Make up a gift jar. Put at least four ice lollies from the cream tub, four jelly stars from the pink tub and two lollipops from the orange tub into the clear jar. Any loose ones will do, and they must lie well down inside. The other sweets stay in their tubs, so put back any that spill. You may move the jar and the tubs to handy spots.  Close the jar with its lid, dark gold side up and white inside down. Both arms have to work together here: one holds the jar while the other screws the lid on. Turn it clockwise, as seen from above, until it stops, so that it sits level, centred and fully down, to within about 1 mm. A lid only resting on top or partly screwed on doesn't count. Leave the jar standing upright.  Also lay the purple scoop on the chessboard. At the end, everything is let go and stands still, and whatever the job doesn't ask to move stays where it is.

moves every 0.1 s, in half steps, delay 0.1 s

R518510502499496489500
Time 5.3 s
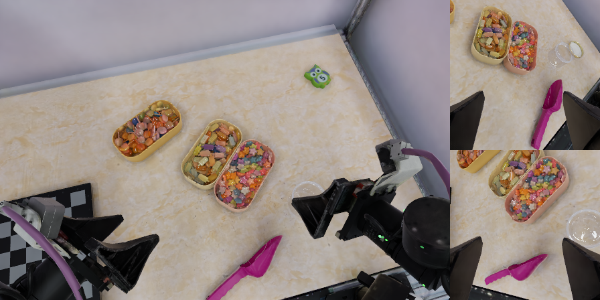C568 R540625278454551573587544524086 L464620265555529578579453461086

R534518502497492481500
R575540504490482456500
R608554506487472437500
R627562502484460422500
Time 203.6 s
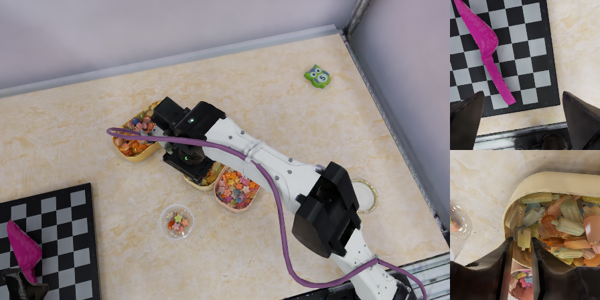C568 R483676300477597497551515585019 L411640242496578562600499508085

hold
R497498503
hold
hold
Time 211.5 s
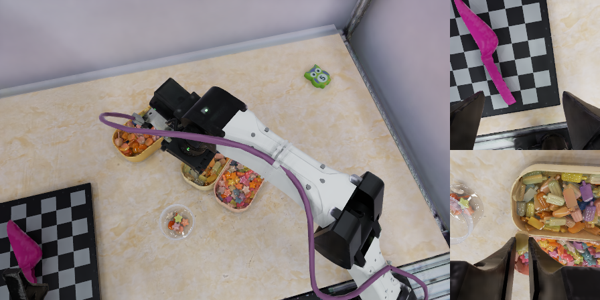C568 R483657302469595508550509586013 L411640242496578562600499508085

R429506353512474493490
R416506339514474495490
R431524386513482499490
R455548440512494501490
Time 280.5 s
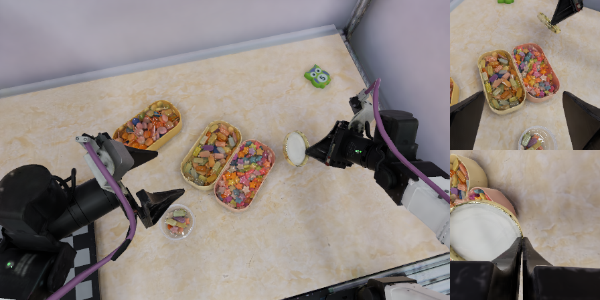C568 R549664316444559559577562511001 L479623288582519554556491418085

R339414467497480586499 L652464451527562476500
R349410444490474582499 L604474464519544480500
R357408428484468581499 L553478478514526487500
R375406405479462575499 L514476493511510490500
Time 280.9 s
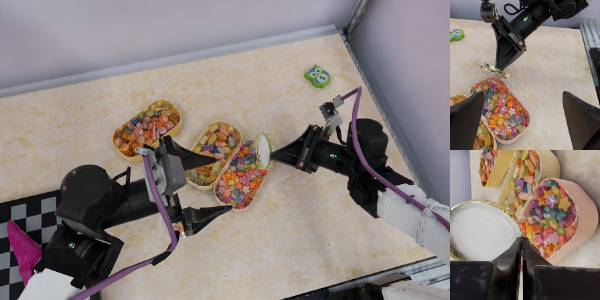C568 R526658310422537549549586512001 L501621282595506530530495405085

R390406388475458570499 L500478498508504494500
R403408375472454565499 L498486500505502497500
R409406368472452565499 L498492500
R437426406480464549499 L498494500
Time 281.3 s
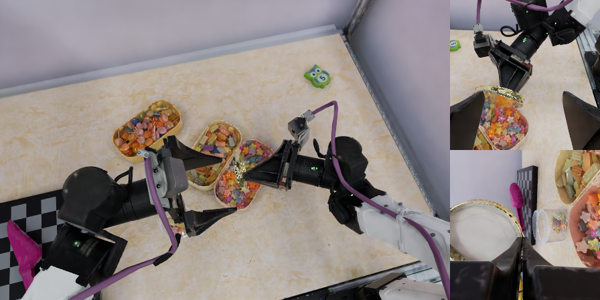C568 R510650294406517528519598504001 L502619282596503527527497404085

R466440444490480533499 L498494501
R491448479501492521499 L498496501
R498458491506498516499 L498496501
R498468491505500512499 L498498501
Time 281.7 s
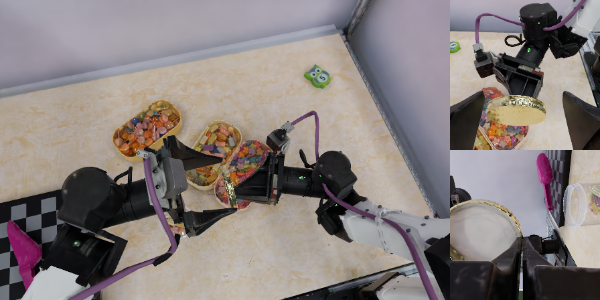C568 R503645285401506515505600496001 L502619281596502527527497404085

R500474492504500509499
R499482494505500505499
R501486496
R500488498
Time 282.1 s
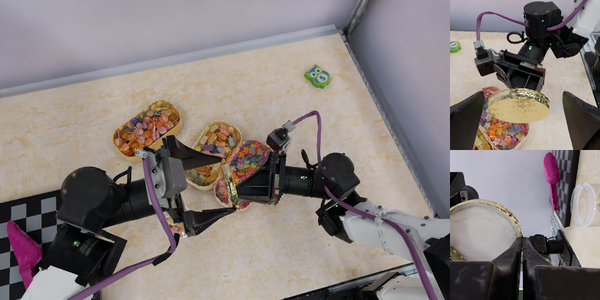C568 R503643285401502515502600497001 L502619282596502527527497404085

R500490498
R500496500
hold
hold
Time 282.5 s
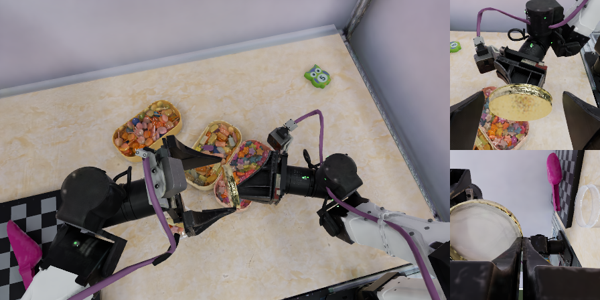C568 R504641284401501515501600499001 L502619282596502527527497404085

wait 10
L513498507500500498500
L526500513
L526500513
L521502514
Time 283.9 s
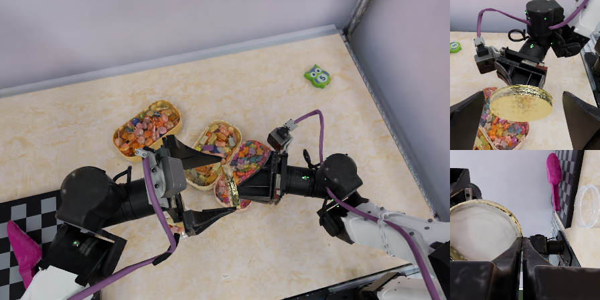C568 R504641284401501515501600499001 L502618282596502527527498404085

L518520509
L515530508
L515538508
L515540506
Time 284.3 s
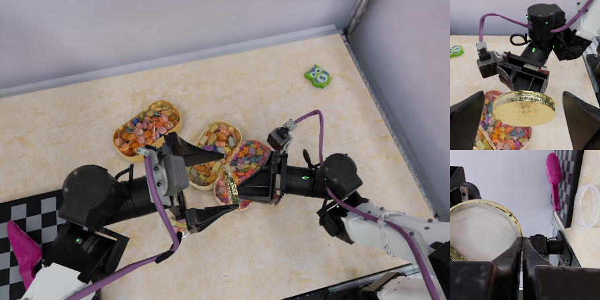C568 R503641284401501515501600499001 L503617283596501527527500404085

L514548503
L512552501494500501500
L513554499494500501500
L513556499492500500500
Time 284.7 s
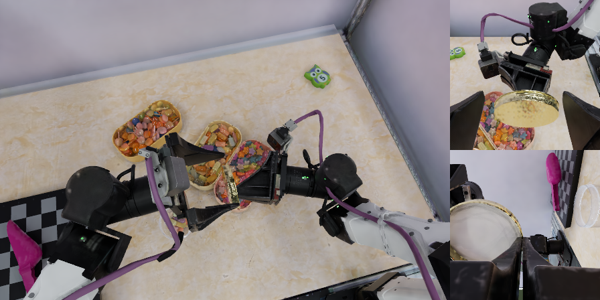C568 R503641284401501515501600499001 L503619283596500527527501404085

L513554499492500500500
L513548499494500501500
L513542499494500501500
L513536499494500501500
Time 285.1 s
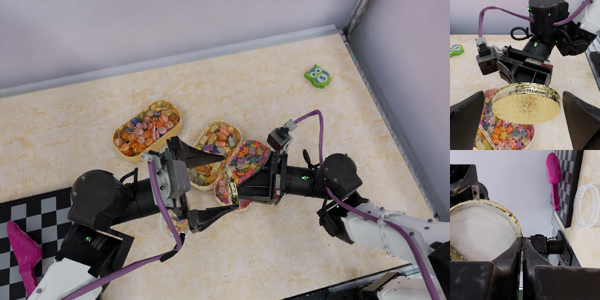C568 R503642284401501515501600499001 L503622283596499527527501404085

L513534499494500501500
L513536499491500502500
L511538499491500502500
L511536499491500502500
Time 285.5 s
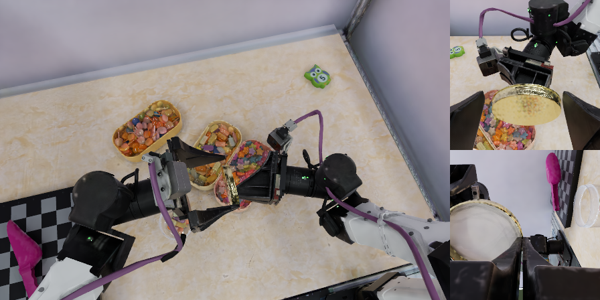C568 R503642284401501515501600499001 L504623283596499527527501404085

L504522499494500501500
R500494500 L502512500
R500490500 L502508499
R500490500 L502508499
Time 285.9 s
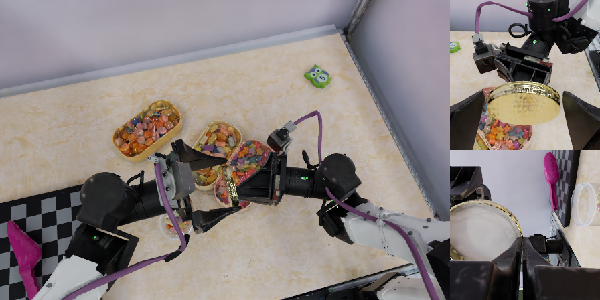C568 R504643284401502515502600498001 L504625283596500527527499404085

R500490500 L502508499
R500490502 L500508498
R500490500
R500490500 L496496501
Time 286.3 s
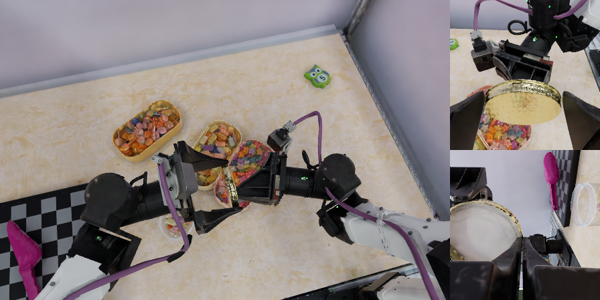C568 R504643284401503515502600498001 L505627283596500527527497404085

R500490502 L496496499
R500492500 L498496500
R500492500 L498496501
R500492502 L498496501
R500492500 L498496500
R500492500 L498496500
R500492502 L500496498
R500492502 L500496498
R500492500 L500496498
R500492502 L500496498
R500492502 L500496498
R500494502 L500496498500502500484
R500494502 L500496498500500500484
R500494502 L500496500500500500486
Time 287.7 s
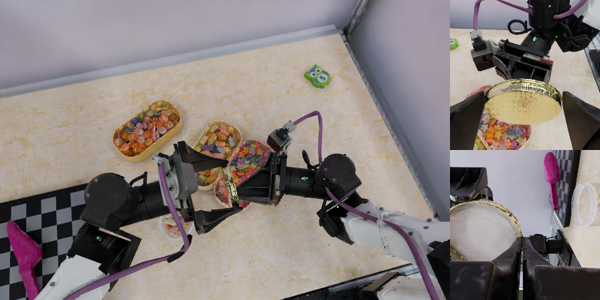C568 R504643284401502515502600498001 L505627283596500527527497404085

R500494502 L500496498500502500486
R500496502 L500496500500500500486
R500496502
hold
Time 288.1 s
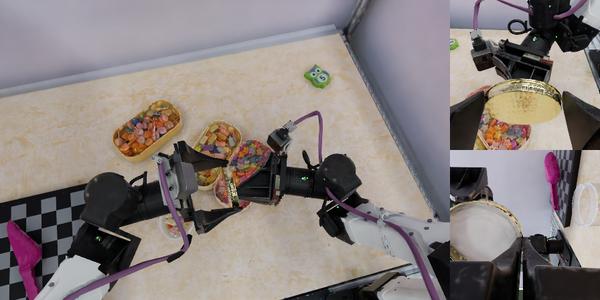C568 R503642284401502515502600498001 L505627283596501527527497404084

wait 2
R500498502500500502514
R500498502500500500513
R500500502500500500512
R500506500
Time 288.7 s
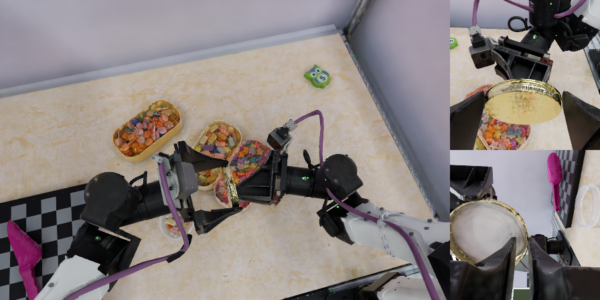C568 R503641284401500515500600500013 L505627283596501527527497404084

R500506502
R500508502
R500508500
R500506500
R509508504 L484498496
R517510506 L469498492
R537516509 L440498483496498499490
R554522513 L413502477490494500490
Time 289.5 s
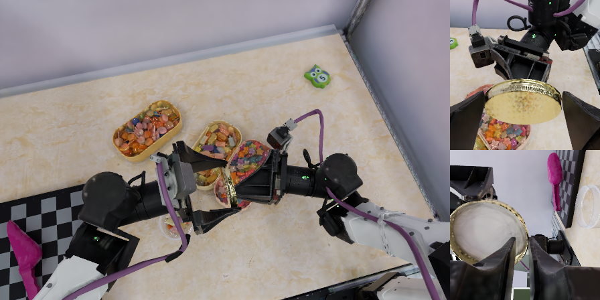C568 R504641285401500515500600500014 L503627283596501527527497404084

R539534499511510482540 L411506478464480504490
R512548478523518466540 L424508483439470504490
R477562453535526451540 L443518488416460506490
R457582448540534438534 L449528500403450507490
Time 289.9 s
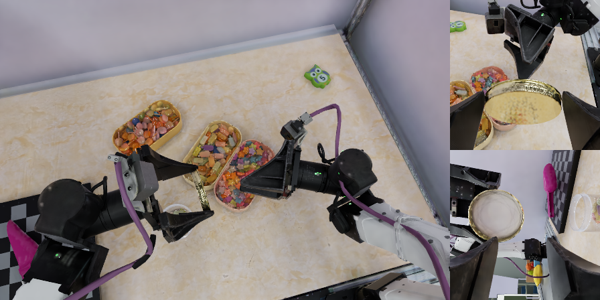C568 R508638286402501521504599510054 L491625280593506535536484408084

R450612459539546427529 L443532513398442512490
R456634477538556421514 L439536514397436516490
R466640489541562415500 L434542510398432520490
R473630502548566415500 L433546506399430525490
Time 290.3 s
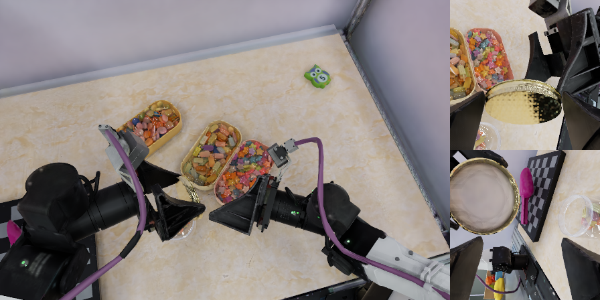C568 R495641273407515534526591532085 L485625281582530548557451433084

R475608510556566417500 L431558506400428531490
R475590517561566420500 L429568505401426535490
R482584516563566421500 L426574498403426542490
R486580513565566421500 L426572492406426547490
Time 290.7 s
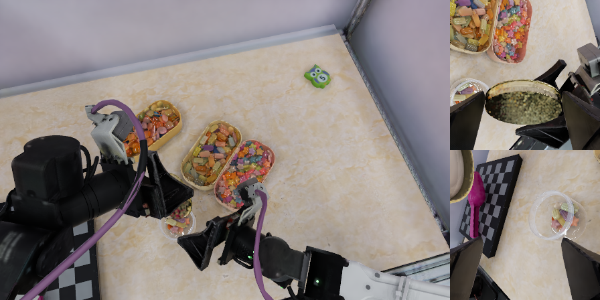C568 R484651266424530557559568543085 L476628283560561551578441479084

R489572510567564422500 L422570489412428555490
R493568504569564422500 L426568484415430559490
R496564501569562420500 L423570479418432566490
R499562496570560418500 L420568474421432571490
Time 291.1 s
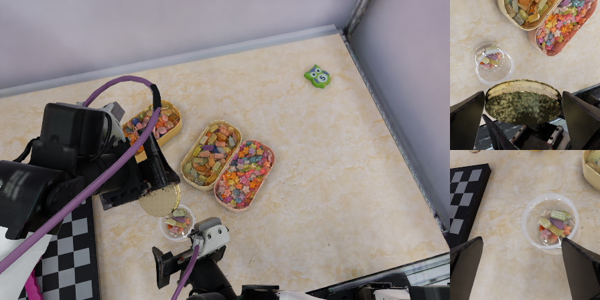C568 R472658262448529580584536541085 L467634285529589536588461527084

R522550503551546434500 L435552472441450555490
R546538513537534449500 L452536468462468538490
R563528522524522461500 L467518465478484523490
R553520519517516471500 L481502479490492514490
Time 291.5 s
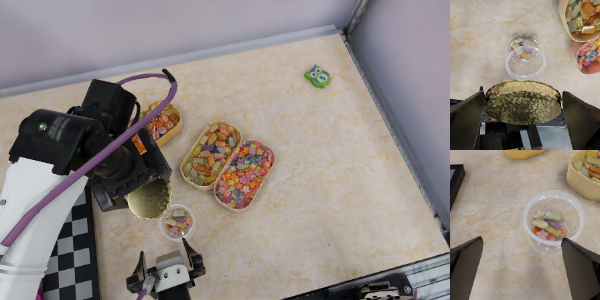C568 R468663260468520593595510531085 L461642284503599513585491552084

R540522514514512477500 L488500491497494512490
R536522513511510480500 L490500498500496508490
R528520511509508482500 L494500501501498506490
R521522507506504485500 L496500501
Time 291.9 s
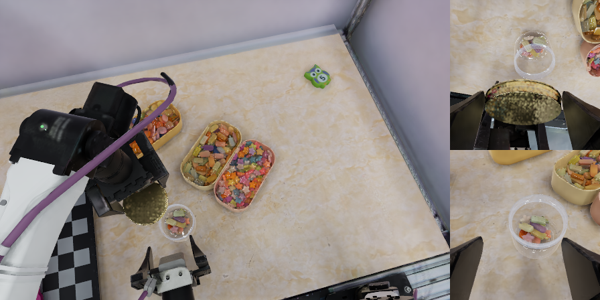C568 R471662261473517595596503527085 L459642282498599510584496555084

R516522504503502488500
R508516502501500494500
R506510501
R504508501
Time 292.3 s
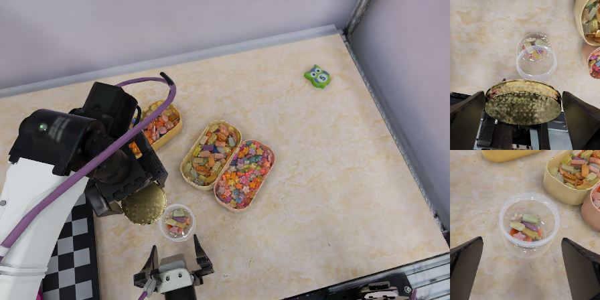C568 R473664262475517596597498525085 L458641282497599511583497555084

R502506499
hold
hold
hold
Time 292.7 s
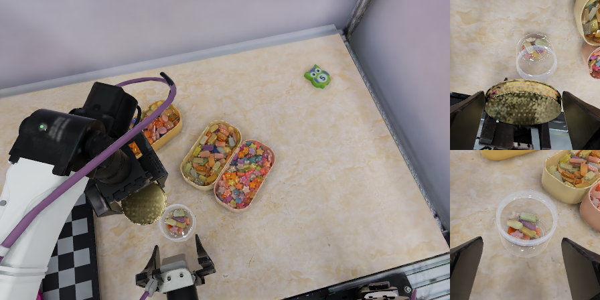C568 R474665262476517596597497525085 L458641282497599511583497555084

R500508500502500500500
R502518499504500501500
R507540498510500502500
R507554498514500503500
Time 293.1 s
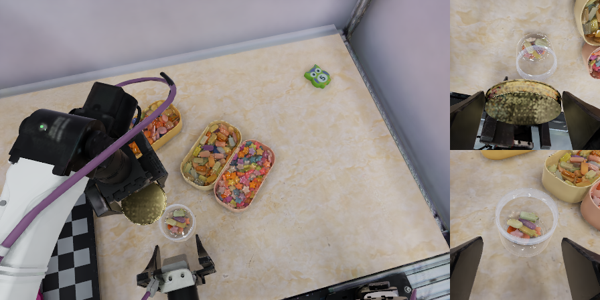C568 R474667262475516596597497525085 L458641282497599511583497555084

R502552500515500508500
R491538502514500512500
R482516508512498517500
R477502511510498519500
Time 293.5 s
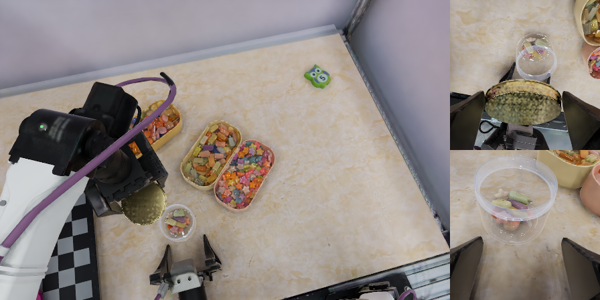C568 R477679263476510597596490525085 L458641282497599511583497555084

R474490520506496518500
R471482526503494513500
R473482535502494509500
R471482536500492508500
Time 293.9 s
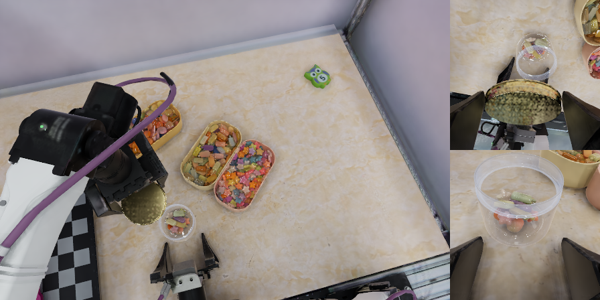C568 R476681265477504597597494524085 L458641282497599511583497555084

R467486527499490506500
R464488520499488506500
R463488516499488506500
R463488518499488506500
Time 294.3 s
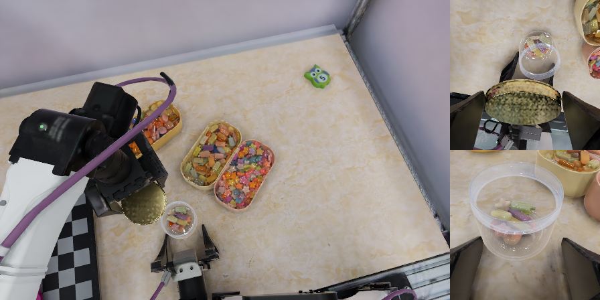C568 R476681270477504597597494523085 L458641282497599511583497555084

R462488520499490506500
R464488514498490508500
R467488508500492508500
R472490503501492506500
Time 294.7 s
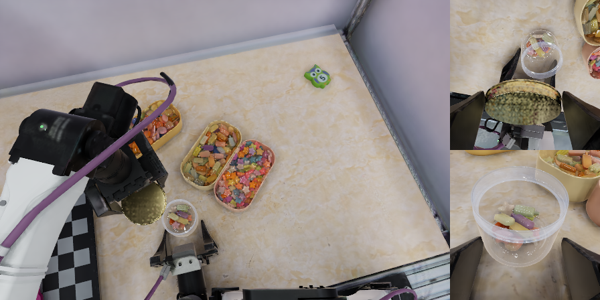C568 R476680272477504597597495523085 L458641282497599511583497555084

R473488502501492506500
R473486502499492506500
R471484501498492508500
R471486501498492508500
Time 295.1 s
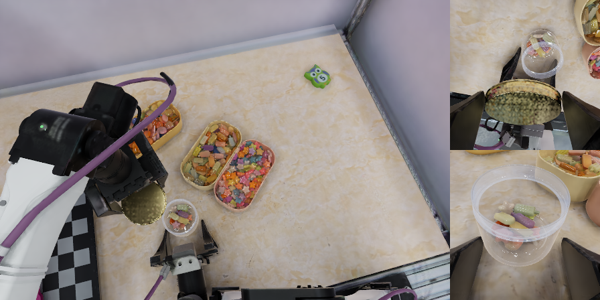C568 R476681272477504597597494523085 L458641282497599511583497555084

R470484503498492508500
R470484503498492508500
R473486502498494508500
R479488501498494508500
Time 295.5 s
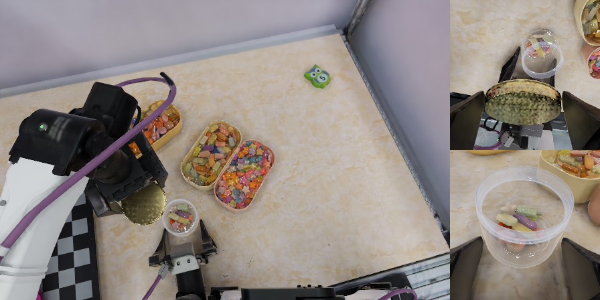C568 R475681272477504597597494524085 L458641282497599511583497555084

R488490499499496506500
R494492499
R496490501
R498490500
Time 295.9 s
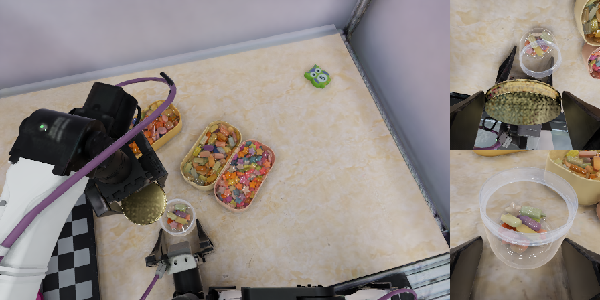C568 R473680272474505597597495526085 L458641282497599511583497555084

R500490502
R500490500
R500490500
R502494500
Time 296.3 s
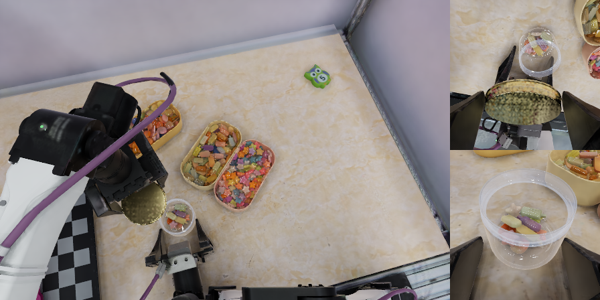C568 R472680272474505597596496526085 L458641282497599511583497555084

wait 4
R504502501
R508502502
R508502502
R508502502
R507502506
R505502512
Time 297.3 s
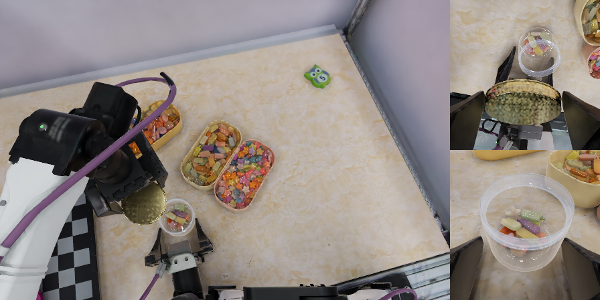C568 R472679273474504597597497526085 L458641282497599511583497555084

R505502514
R502502515
R501504515
R499502512
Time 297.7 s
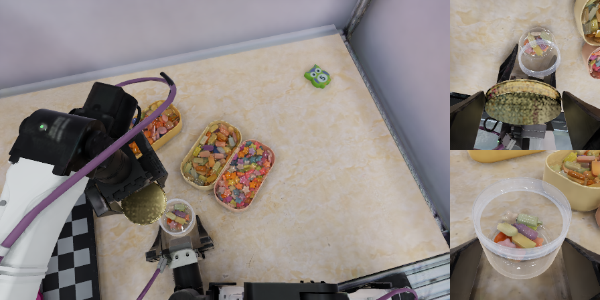C568 R473679275475504597597498525085 L458641282497599510583497555084

R498502508
hold
hold
hold
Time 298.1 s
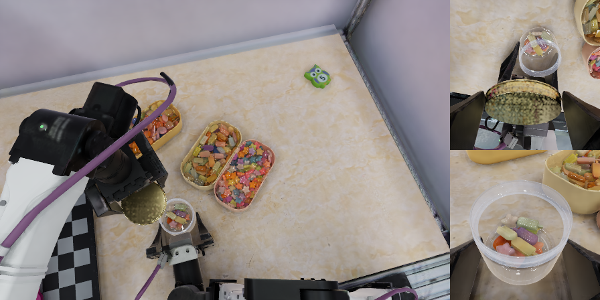C568 R473679276475505597597498525085 L458641282497599510583497555084

hold
R500502498502500499483
R500502498502500499483
R500502498500500498486
R500506498500500498487
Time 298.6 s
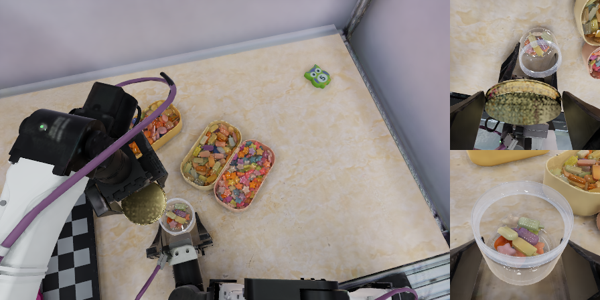C568 R472678276475504597597498525082 L458641282497599510583497555084

R500508498500500498487
R500510498499500498490
R500512498
R500512498
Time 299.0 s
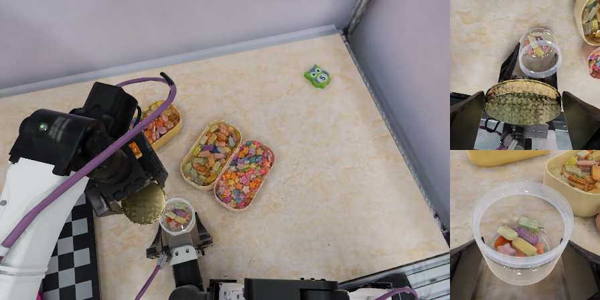C568 R472678276475504597597498525082 L458642282497599510583497555084

R500512498
R500512498
R500512498
R500510498
R500508498
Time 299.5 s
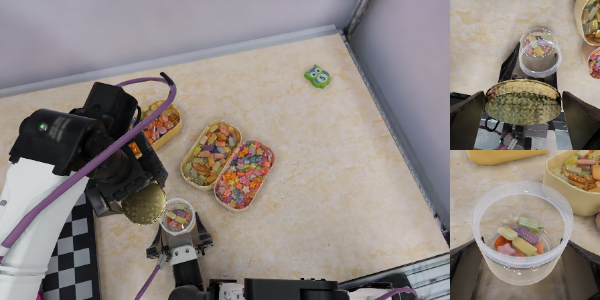C568 R472679276475504597597498525082 L458642282497599510583497555084

R500508500
R500506500
R500506500
R500504500
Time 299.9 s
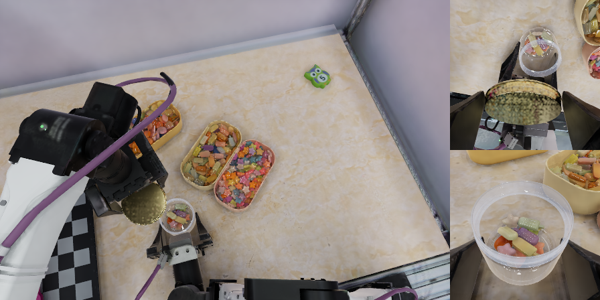C568 R472679276475504597597498525082 L458642282497599510583497555084

R500504500
R500504500
R500504500
R500504500
R500504500
R500504500
R502504500
R502504500
R502504500
R500504498
R500504500
R502504500 L506510499498502501490
R502504500 L510520500498504501490
R500504498 L525542500493510502490
R500504498 L534560502493514502490
R502504500 L541566508494516501490
